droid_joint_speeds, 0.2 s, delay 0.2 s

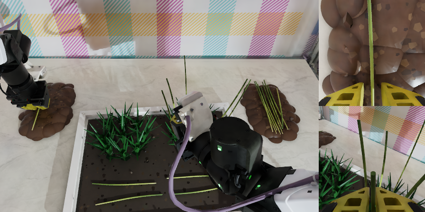R joints 46 84 30 43 20 -7, 328 -50 163, 89 41 -20, 45 -87 20, 4. L joints 6 131 107 -53 0 2, 490 351 29, 20 2 -98, 6 -100 -1, 18. Camera -30 -1 585, 68 -1 -73, -1 -100 0

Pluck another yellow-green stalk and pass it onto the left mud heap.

[0.19, -0.58, 0.68, -0.97, 0.17, 0.03, 1.00, -0.09, -1.44, -1.41, 0.51, 0.49, 0.26, 0.57]
